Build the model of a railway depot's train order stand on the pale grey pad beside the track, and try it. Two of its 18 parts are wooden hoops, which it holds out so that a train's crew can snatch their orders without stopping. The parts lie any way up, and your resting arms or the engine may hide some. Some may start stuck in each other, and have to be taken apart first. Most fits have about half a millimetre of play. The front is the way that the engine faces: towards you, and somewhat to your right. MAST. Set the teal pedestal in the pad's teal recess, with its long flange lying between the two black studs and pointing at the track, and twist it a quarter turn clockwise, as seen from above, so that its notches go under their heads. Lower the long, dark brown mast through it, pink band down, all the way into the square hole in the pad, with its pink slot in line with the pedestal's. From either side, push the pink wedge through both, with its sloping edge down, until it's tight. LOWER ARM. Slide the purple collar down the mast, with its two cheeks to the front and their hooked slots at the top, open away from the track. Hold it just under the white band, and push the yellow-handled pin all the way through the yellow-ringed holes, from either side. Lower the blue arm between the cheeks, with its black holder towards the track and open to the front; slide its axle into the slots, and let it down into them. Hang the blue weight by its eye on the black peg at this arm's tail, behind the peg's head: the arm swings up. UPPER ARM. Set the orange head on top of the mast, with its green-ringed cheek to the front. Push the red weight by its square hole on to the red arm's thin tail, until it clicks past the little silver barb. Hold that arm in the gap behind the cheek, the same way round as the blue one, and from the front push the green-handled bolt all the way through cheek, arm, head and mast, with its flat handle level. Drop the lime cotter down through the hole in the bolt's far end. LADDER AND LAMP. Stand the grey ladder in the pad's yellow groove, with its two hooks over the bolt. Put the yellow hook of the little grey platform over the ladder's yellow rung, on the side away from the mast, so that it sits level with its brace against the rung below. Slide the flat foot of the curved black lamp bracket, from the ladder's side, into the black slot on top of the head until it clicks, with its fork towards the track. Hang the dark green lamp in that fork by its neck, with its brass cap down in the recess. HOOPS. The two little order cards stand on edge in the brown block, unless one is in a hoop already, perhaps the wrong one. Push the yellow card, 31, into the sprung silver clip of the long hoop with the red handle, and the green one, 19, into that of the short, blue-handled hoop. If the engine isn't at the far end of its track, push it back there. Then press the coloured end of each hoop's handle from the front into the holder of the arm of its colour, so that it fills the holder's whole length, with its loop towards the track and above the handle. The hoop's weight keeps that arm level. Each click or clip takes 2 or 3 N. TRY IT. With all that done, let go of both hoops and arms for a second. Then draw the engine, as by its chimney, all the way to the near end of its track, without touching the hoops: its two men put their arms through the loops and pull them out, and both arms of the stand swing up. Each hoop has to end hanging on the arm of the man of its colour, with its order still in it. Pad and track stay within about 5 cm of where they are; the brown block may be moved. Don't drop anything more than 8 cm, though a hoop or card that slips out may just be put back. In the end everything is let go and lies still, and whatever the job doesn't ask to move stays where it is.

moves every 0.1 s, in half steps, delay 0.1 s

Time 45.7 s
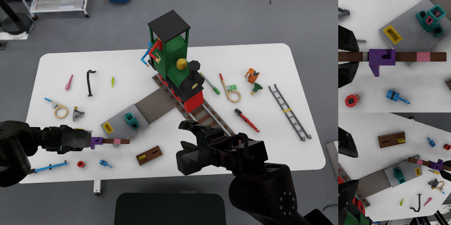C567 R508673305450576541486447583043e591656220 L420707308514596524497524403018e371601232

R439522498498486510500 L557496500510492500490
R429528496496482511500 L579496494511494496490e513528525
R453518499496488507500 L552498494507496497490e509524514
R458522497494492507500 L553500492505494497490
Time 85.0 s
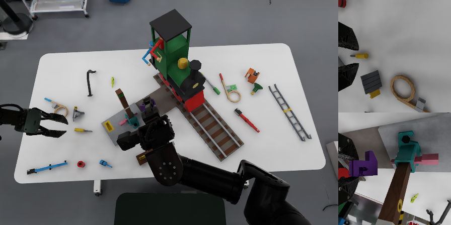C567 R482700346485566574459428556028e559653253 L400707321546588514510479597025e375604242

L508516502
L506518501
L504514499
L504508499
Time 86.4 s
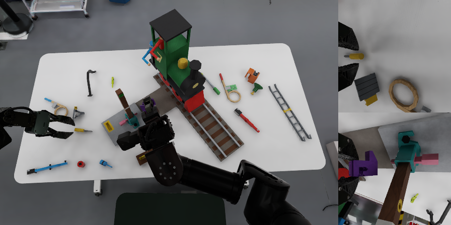C567 R482700346485566574459428556028e559653253 L404713322546588514511479597025e377607245

L506512501
L508514502
L506512501
L504508501
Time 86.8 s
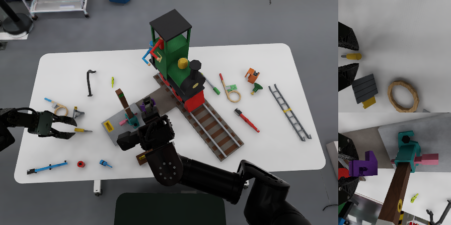C567 R482700346485566574459428556028e559653253 L405716322545588514510479597025e378608246

hold
hold
hold
hold
L500500500500502500474
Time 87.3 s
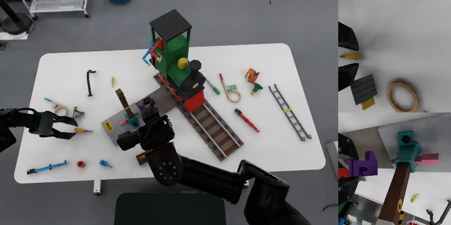C567 R482700346485566574459428556028e559653253 L405716322545588514511479597025e378608247

L500500500500502500474
L500500498500500502482
L500500498500500502488
L500500498500502500488
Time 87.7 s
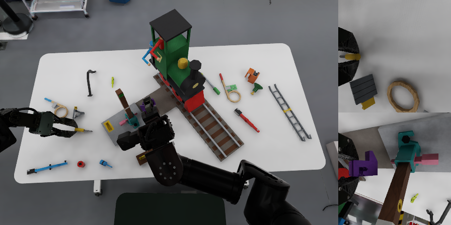C567 R482700346485566574459428556028e559653253 L406716322545588514511479597013e379608247

L498500500500500500488
hold
hold
hold
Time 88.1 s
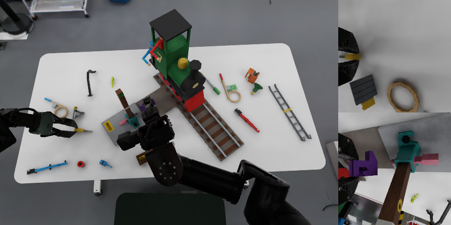C567 R482700346485566574459428556028e560653253 L405716322545588514511479597013e378608247

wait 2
R496454499500496498490 L500470500
R494406499503492495490 L502440500
R491372504507490495490 L521418517493488494490
R491376502506490493490 L541416527488478489490
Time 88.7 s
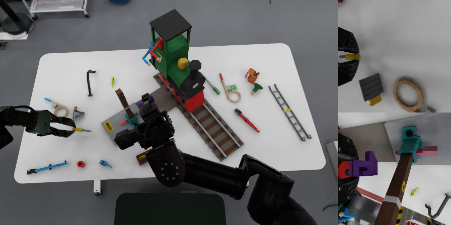C567 R481689345484566573456429555028e562650257 L406710322545589512509482598013e376605244

R493376503506490493490 L560416535485476485490
R491374502507490495490 L559420532483474484490
R493374503505490495490 L560422535485472485490
R493372503506490493490 L565422534485472485490
